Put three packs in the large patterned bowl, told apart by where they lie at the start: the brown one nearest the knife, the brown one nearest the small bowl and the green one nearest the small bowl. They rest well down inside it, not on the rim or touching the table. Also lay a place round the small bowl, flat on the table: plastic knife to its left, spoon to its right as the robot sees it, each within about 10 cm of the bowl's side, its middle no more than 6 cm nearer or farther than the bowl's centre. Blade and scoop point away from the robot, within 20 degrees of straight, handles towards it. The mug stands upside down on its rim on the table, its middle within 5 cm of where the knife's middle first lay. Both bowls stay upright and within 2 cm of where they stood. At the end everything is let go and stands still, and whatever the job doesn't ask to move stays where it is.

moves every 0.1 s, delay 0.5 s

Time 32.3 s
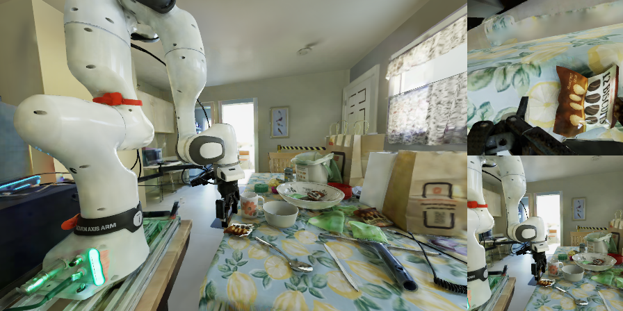C505 R493575382503600506538493592088e446413348

R506499508
R503501503
hold
hold
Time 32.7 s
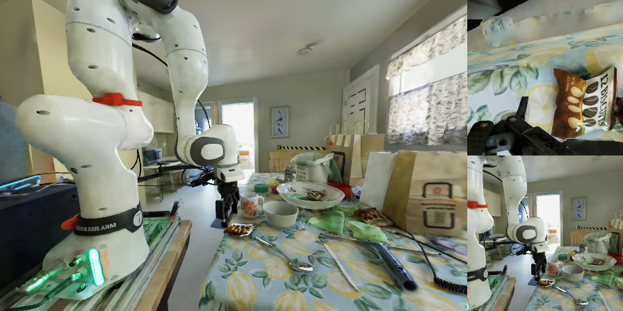C505 R493575383503600507538493592088e447414348

R499500499
hold
hold
hold
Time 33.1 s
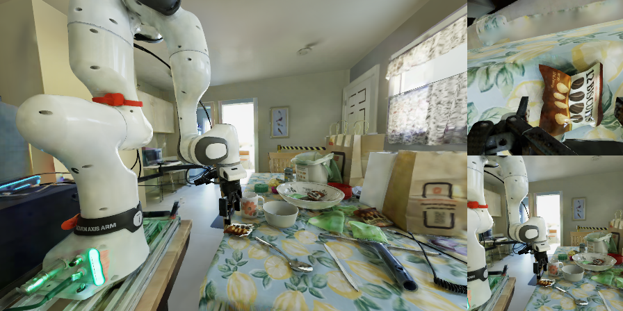C505 R495575387504600508538491592088e448414348

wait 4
R498509501500499500500
R496519503500498500500
R496528504
R497535506
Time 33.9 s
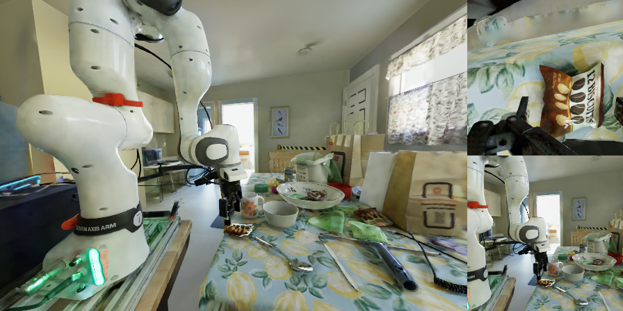C505 R495575387504600508539491592088e449415348

R498536507
R500533505
R502529503
R504525502
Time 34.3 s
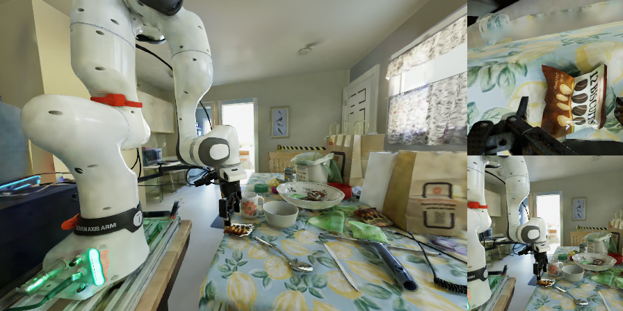C505 R495576386504600506537493593088e451415349

R503518501
R503512501
R504508504
R505505507
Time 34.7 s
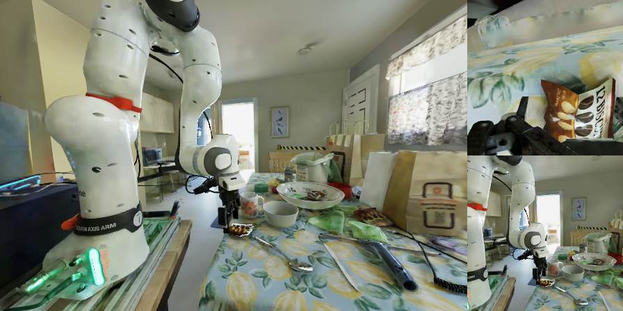C505 R494584388503600506537493593088e459420356

R505506507500501500500
R503508507498501501500
R500511504495501503500
R499513502493501504500
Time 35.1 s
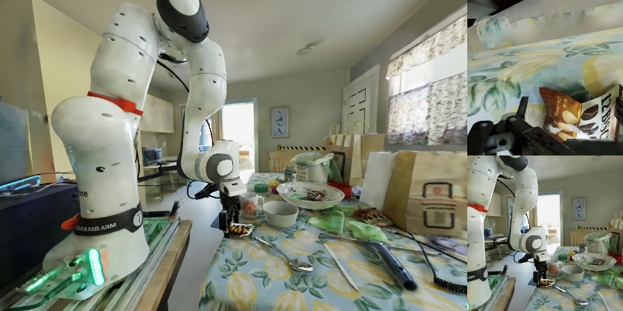C505 R494588388502600506536493593088e463423360

R499511501494501503500
R499509500497501502500
R499508499
R498507497
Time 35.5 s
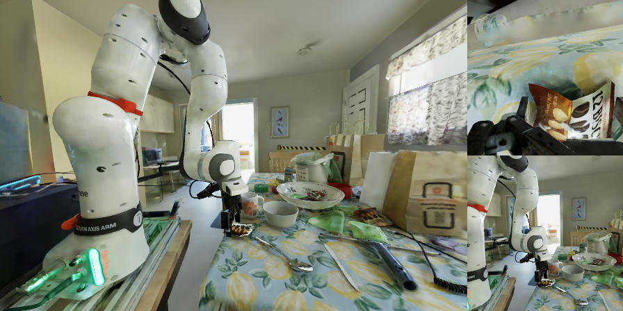C505 R496589390503600505536494593088e463424361

R499506496
R499506496
R499505497
R500504498
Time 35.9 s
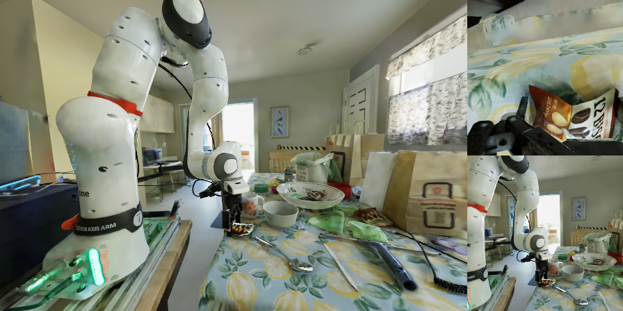C505 R496590391501600500536499593088e463424363

R500502499
hold
hold
hold
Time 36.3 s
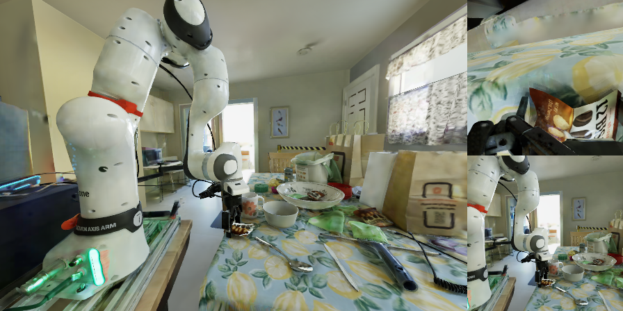C505 R496591391500600500537500593088e464425364

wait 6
R500500499
R500498499
R500498499
R500498499
R500498499500499500495
R500498499500499500495
hold
R498498498
R498498498
R498498498
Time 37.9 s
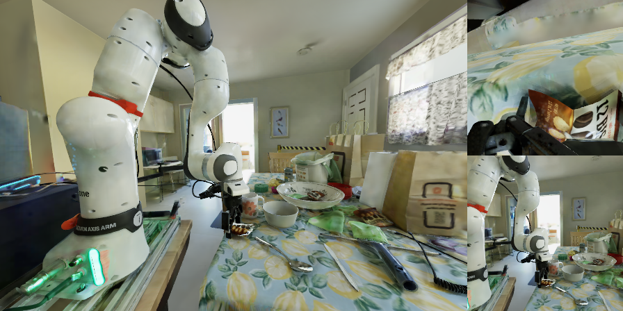C505 R496591391500600500538500593088e464425364

R498498498
R498498498
R498498498
R498498498
R498498498500499501460
R498498498500500500460
R498499498500500500460
R499500499500500500460
R500499499500500500460
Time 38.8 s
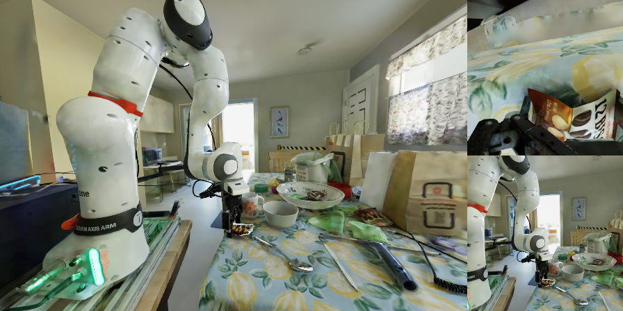C505 R496591391500600500537500593083e464425364

hold
hold
hold
hold
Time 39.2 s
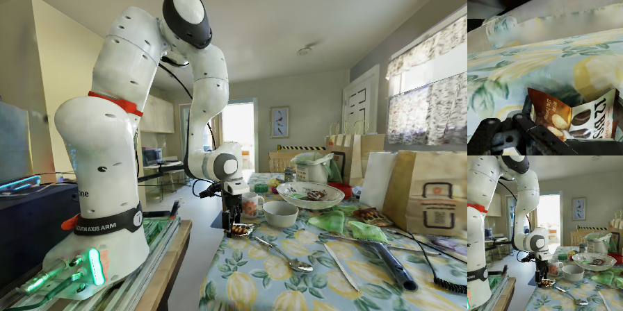C505 R496590391500600500537500593080e464424363

R501486500
R501473501
R503451502500498499490
R506434502500495499490
R512420503500492498490
R516412504500490498490
R533426513500488497490
R548442523500488497490
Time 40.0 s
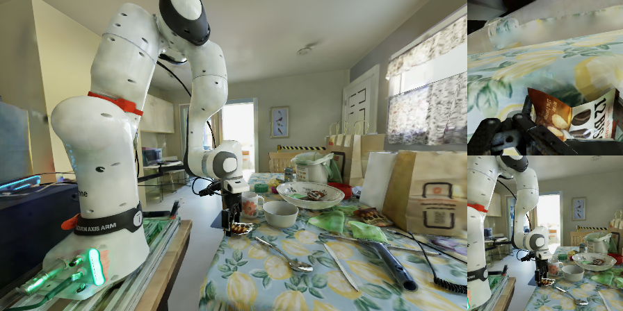C505 R495589390499600499537501593080e463423361

R566466534501488498490
R579485541501489500490
R588499545501489502490
R593508548500489503490
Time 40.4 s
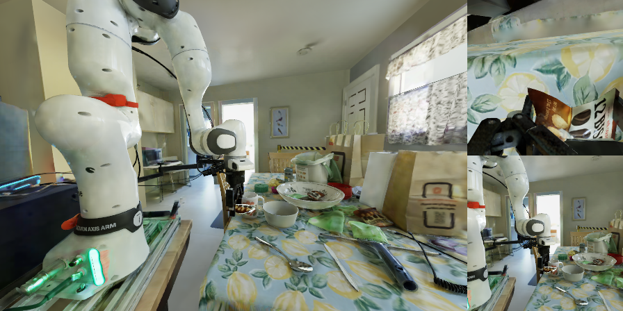C505 R499567392498600499530501595080e443413351

R596513549500489503490
R598514549500489502490
R598514549500490502490
R598513549500490502490
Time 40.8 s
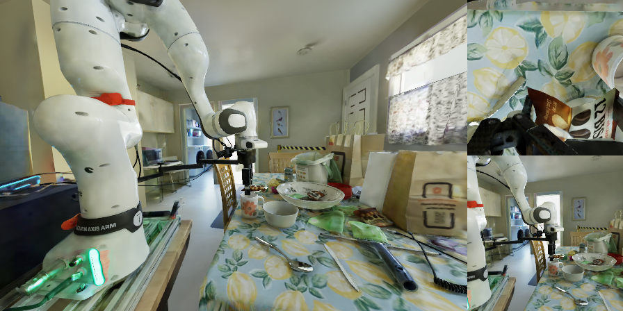C505 R514553399502600499518500598080e439412350

R599512549499489501490
R599513550499489501490
R598517550499489500490
R597522550499489500490
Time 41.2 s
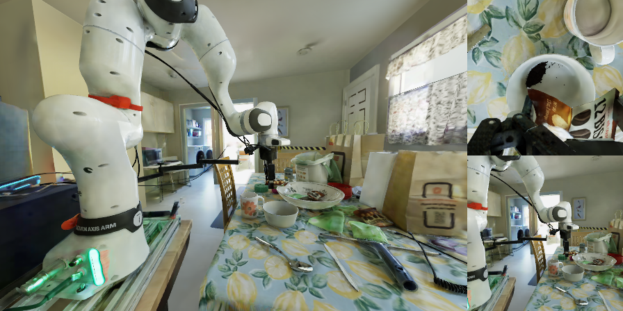C505 R538552411501600500507500600080e458419354

R585542543498491499490
R574560537498494499490
R554573527498497499490
R538580520498498498490
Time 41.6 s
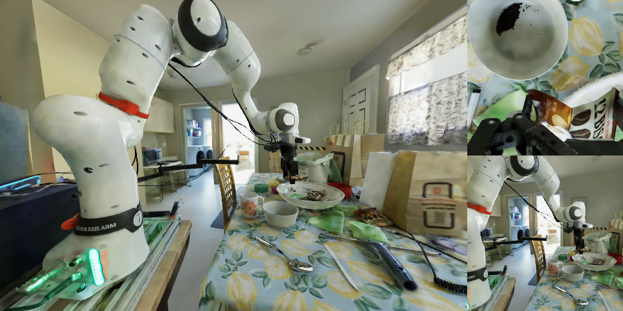C505 R563550423500600501496499600080e475432360

R526572513497499498490
R519560510497499497490
R516546509498500496490
R514537508498500496490
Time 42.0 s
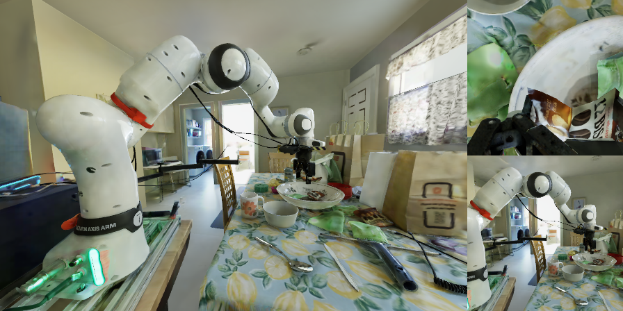C505 R583557433498600502487498599080e489452367

R513527507498500495490
R512520506498499495490
R511516506498499495514
R510514505498499495508
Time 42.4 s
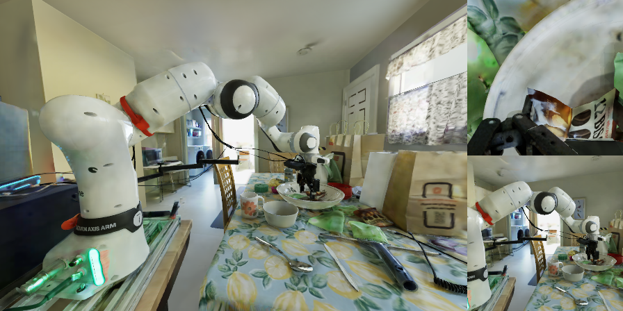C505 R588575435496600501486498599080e495469371

R509514505498499496508
R508515505497500496500
R507514505498500496500
R505511504499500497500
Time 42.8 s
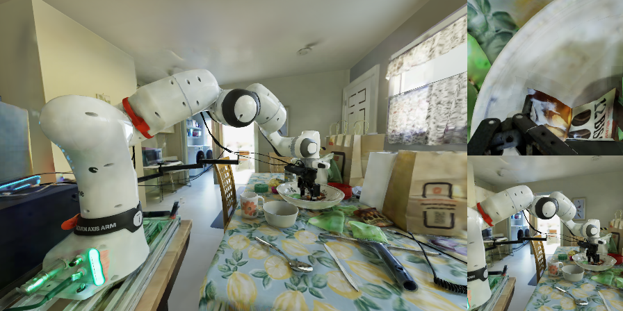C505 R589579436496600502486498599080e496474372

R503506502
R502501500
R501498499
R500497499
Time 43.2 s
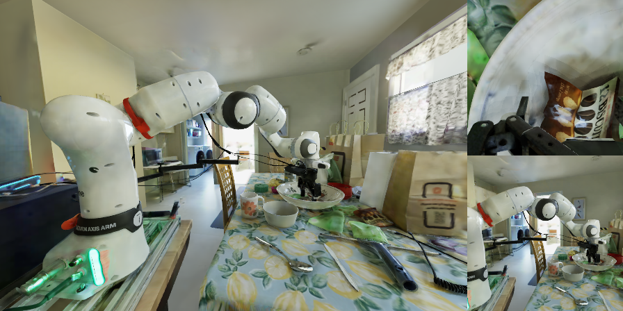C505 R590581436498600500485499599088e496476373

R499497499
R498499499
R498499499
R498499499
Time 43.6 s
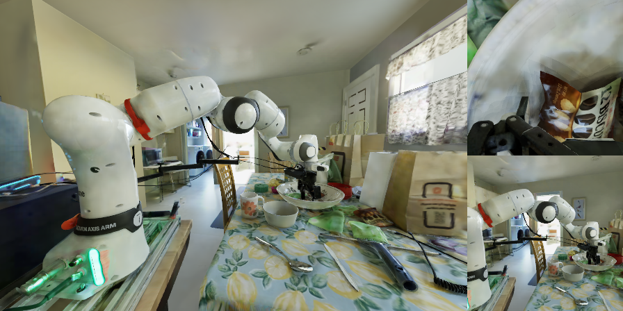C505 R591584437500600500485500599088e496479375

R498499499
R498499499
R498499499
R498499498
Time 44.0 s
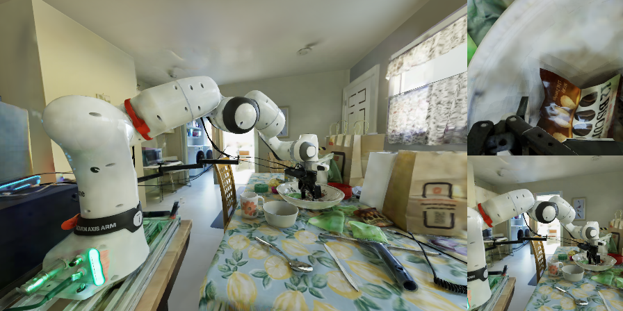C505 R592583437500600500485500599088e496479375

R498499499
R498499499
R498499499
R498499499
R498499499
R498499499
R497484498
R496469498
R492453493500505501500
R486443488500510502500
R471450471501517504460
R457461457502522506460
R443478442502525506460
R437489433503526505471
R431497429503527504481
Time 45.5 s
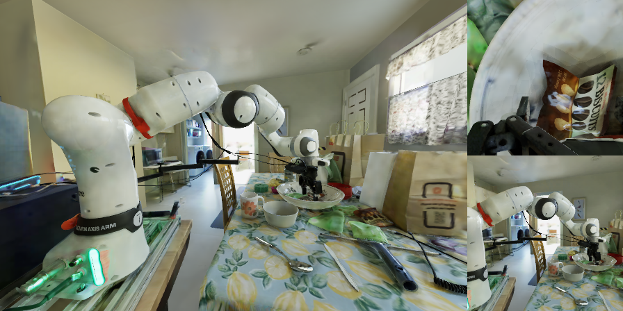C505 R592575436502600500488500599088e495473373

R426501426503527504491
R425503426502527504500
R429499428502527502500
R434494431503528501500
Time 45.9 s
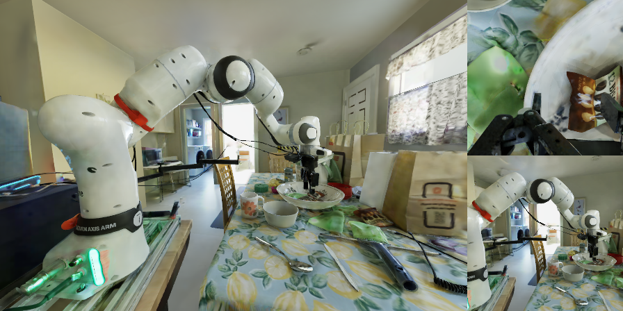C505 R586564427498600500505500600065e492457368

R438491433503528500500
R441490434503528500500
R444490435503528500500
R448495438503527499500
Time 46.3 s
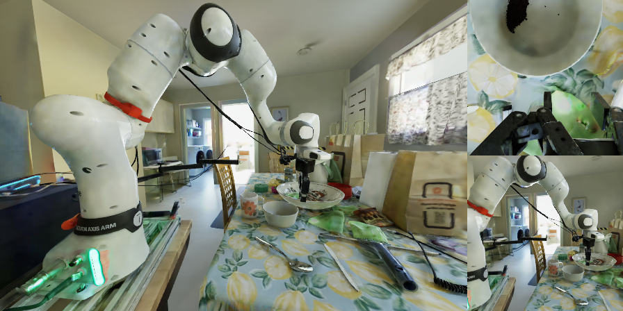C505 R566565403493600502534500594045e481436356

R452500440503527499500
R463513453502524498500
R473523465502521498500
R488526483502514498500
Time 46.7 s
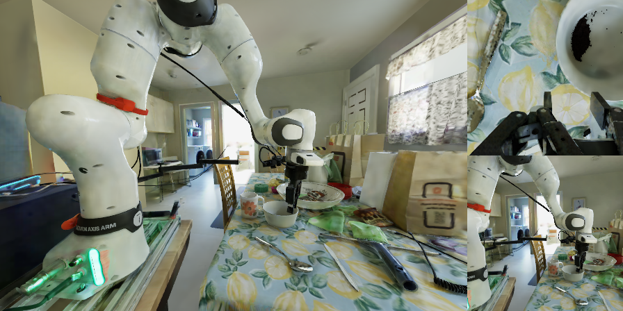C505 R547565381489599505558502581045e469424348

R500525496502508497500
R510516503501505497500
R516509505501503497500
R518504506501502497500
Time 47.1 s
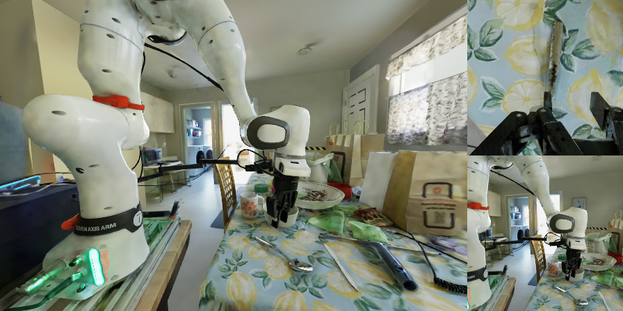C505 R531568362489599509576503564045e459418344

R518502506501502497500
R518501506501502497500
R518501506501502497500
R516501506
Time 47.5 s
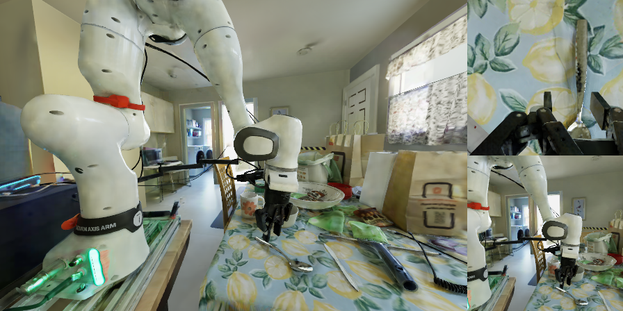C505 R525574358489599510581503558045e460418343

R512502505
R508502503
R504502501
hold
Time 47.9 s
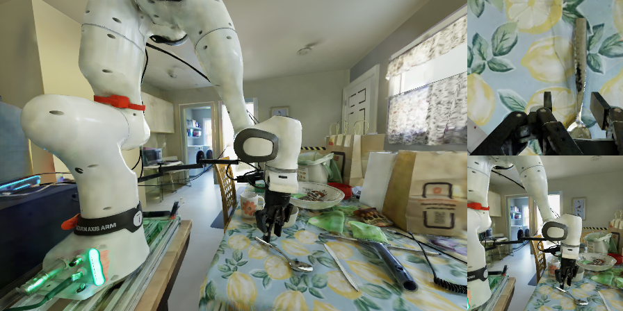C505 R525574358490599510582503558045e461419343

hold
R499499498
R499499499
R498499499
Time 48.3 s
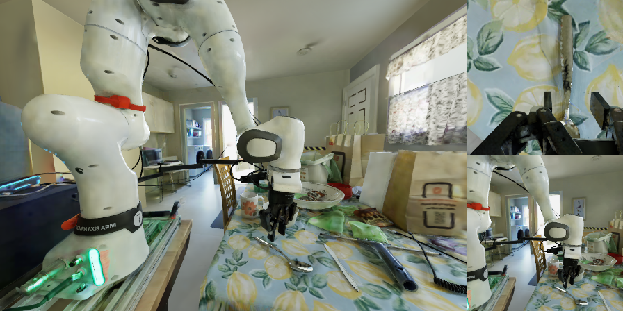C505 R529575360492599511582500557045e462420343

R498499500
R498498500
R498498500
R498499499
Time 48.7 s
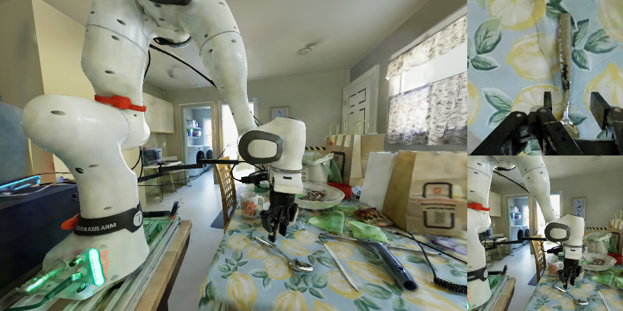C505 R530575360492599511583501556045e463420343

R498499499
R501506496500499500489
R503514492500499500489
R503522493500499500491
R502528496
R501529499
R502526501
R503521502
R504518502
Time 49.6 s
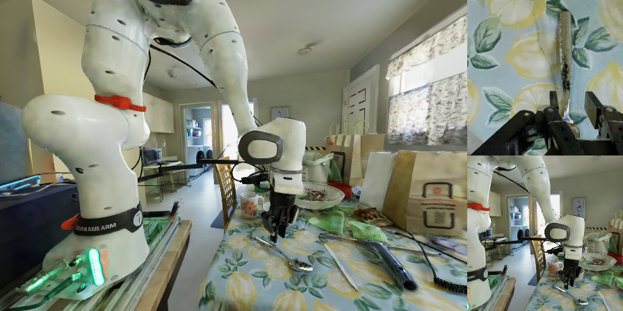C505 R530576359492599511583500556034e464421343

R505512503
R505509503
R505506503
R505504503
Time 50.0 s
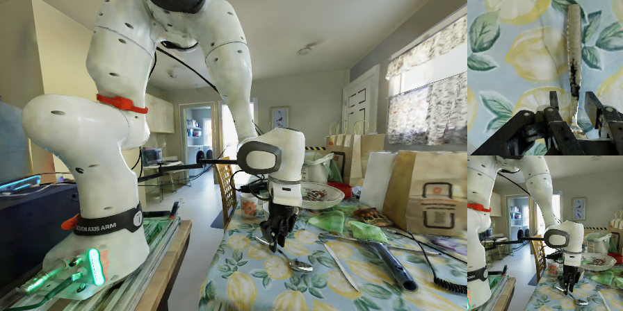C505 R529583358492599510583501556034e469424343

R504504503501498500466
R504504503501498500466
R503504502501498500469
R502503502501499500480
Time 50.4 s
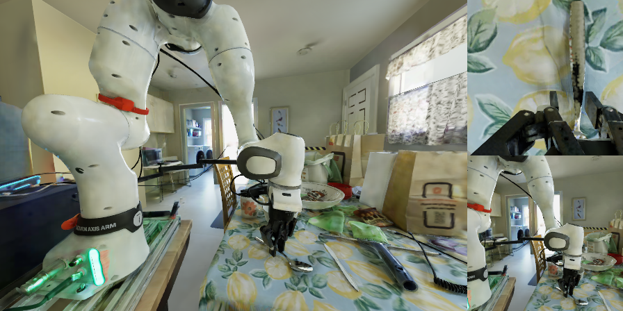C505 R529585358492599510583501556034e471425343

R501502502501500500490
R500502501501500500490
R500502501501500500490
R500502500
